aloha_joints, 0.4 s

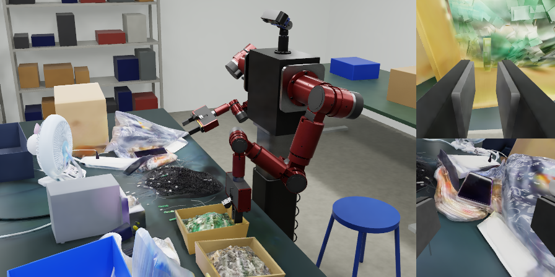R joints 52 -92 78 115 -51 -15 -153, 286 -440 136, 92 -2 -39, 10 -95 29, 78. L joints -104 -95 108 -113 0 127 -13, 374 406 79, 1 0 -100, -10 -100 -1, 17. Camera 945 1676 884, -32 -88 -34, -94 34 0
[-1.818, -1.651, 1.894, -1.964, 0.004, 2.220, -0.233, 0.22, 0.909, -1.606, 1.366, 2.014, -0.889, -0.265, -2.666, 0.99]

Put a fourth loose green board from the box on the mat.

[-1.808, -1.658, 1.888, -1.958, 0.013, 2.205, -0.225, 0.22, 0.909, -1.606, 1.366, 2.014, -0.889, -0.265, -2.666, 0.99]
